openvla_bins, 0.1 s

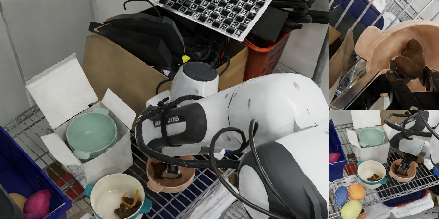R 5 145 1192, -18 64 75, -5 75 -66, 35. Camera 1030, 0 -65 -76

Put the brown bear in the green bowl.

128 128 128 128 128 128 0
